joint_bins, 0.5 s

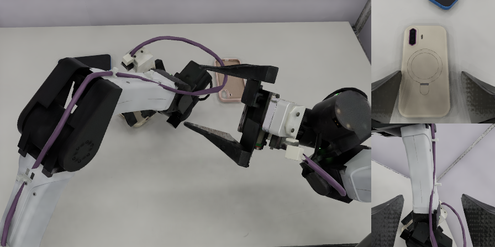R joints 33 70 25 69 -47 -27, 226 -24 303, 12 95 28, 67 -29 68, 88. L joints -40 134 94 -32 -67 -73, 452 110 39, 68 63 -37, 69 -73 2, 88. Camera -108 24 707, 58 -5 -81, -5 -100 2

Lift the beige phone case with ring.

128 128 128 128 128 128 254 128 126 130 124 128 128 254
